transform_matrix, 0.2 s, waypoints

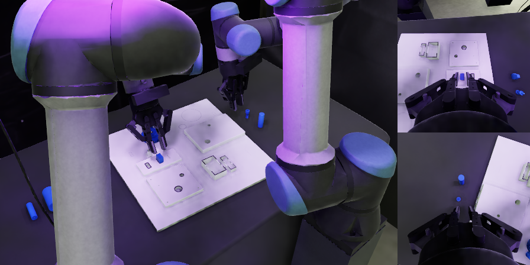R 468 -328 55, -19 -5 -98, -19 98 -1, 25. L 450 -20 68, -48 6 -87, 13 99 0, 21. Camera -272 427 835, 59 -48 -65, -63 -77 0
right matrix: -0.963 -0.191 -0.191 0.468 -0.184 0.981 -0.052 -0.328 0.197 -0.015 -0.980 0.055; gripper: 0.025
left matrix: -0.865 0.131 -0.485 0.450 0.116 0.991 0.060 -0.020 0.489 -0.004 -0.872 0.068; gripper: 0.021

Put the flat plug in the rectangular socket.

right matrix: -0.946 -0.214 -0.243 0.443 -0.207 0.977 -0.056 -0.349 0.249 -0.003 -0.968 0.054
left matrix: -0.865 0.131 -0.484 0.450 0.116 0.991 0.060 -0.020 0.488 -0.004 -0.873 0.068
